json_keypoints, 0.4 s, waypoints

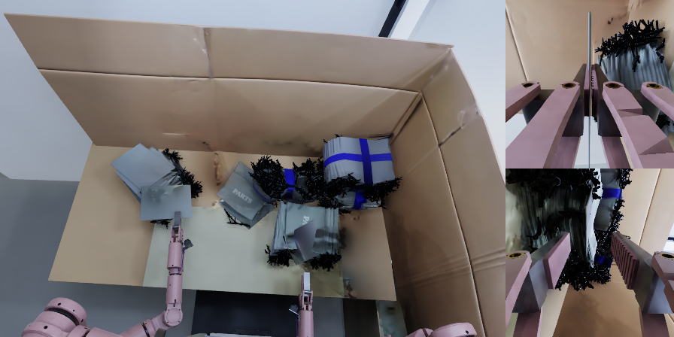R 222 -171 120, 100 -3 -5, 5 2 100, 41. L 400 293 167, 99 13 -7, -7 -1 -100, 2. Camera 73 21 1264, 44 1 -90, 6 -100 1
{"right": {"points": [101.9, -167.8, 126.0, 220.2, -171.7, 89.5, 223.2, -170.7, 150.8]}, "left": {"points": [281.5, 277.8, 174.7, 399.6, 293.0, 155.8, 401.0, 293.2, 177.4]}}

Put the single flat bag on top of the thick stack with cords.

{"right": {"points": [102.0, -167.9, 125.9, 220.3, -171.9, 88.8, 223.4, -170.9, 151.2]}, "left": {"points": [381.7, 324.8, 168.2, 498.2, 351.8, 154.0, 498.9, 351.8, 174.0]}}
